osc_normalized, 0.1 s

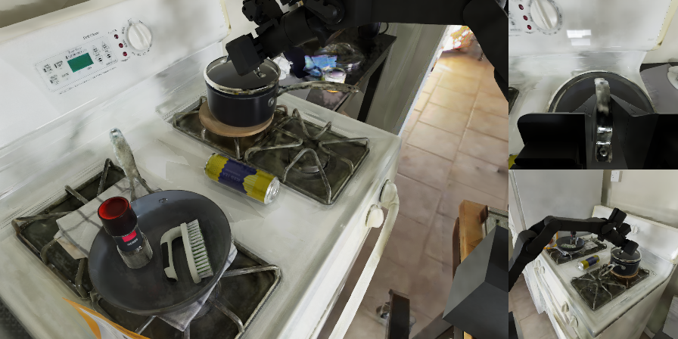R 634 -21 194, 82 -4 -58, -5 -100 -1, 12. Camera 244 500 508, 40 -58 -71, -82 -58 2

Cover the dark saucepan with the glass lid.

[-0.006, 0.000, -0.003, 0.000, 0.000, 0.000, 1.00]
